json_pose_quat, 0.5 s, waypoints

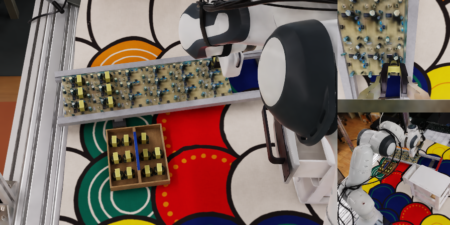R 670 53 72, 11 2 -99, 98 15 11, 17. Camera -7 207 892, 54 -3 -84, -2 -100 2
{"arm": {"position": [0.670, 0.053, 0.072], "rotation": [0.033, 0.651, 0.757, 0.043], "gripper": 0.017}}

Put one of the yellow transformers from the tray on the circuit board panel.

{"arm": {"position": [0.672, 0.053, 0.070], "rotation": [0.035, 0.651, 0.757, 0.042], "gripper": 0.004}}
